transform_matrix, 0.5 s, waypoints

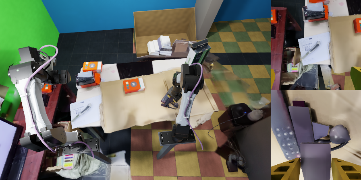R 311 -344 85, -2 1 -100, -79 -61 1, 35. L 269 330 511, 48 3 -88, 2 -100 -2, 93. Camera -195 -36 1136, 50 -3 -86, -9 -100 -2
right matrix: 0.607 -0.794 -0.018 0.311 -0.794 -0.608 0.011 -0.344 -0.020 0.008 -1.000 0.085; gripper: 0.035
left matrix: 0.876 0.021 0.482 0.269 0.010 -1.000 0.026 0.330 0.483 -0.018 -0.876 0.511; gripper: 0.093

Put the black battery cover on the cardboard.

right matrix: 0.932 -0.361 0.022 0.288 -0.361 -0.933 -0.011 -0.234 0.024 0.003 -1.000 0.077; gripper: 0.030
left matrix: 0.876 0.021 0.483 0.269 0.010 -1.000 0.026 0.330 0.483 -0.018 -0.875 0.511
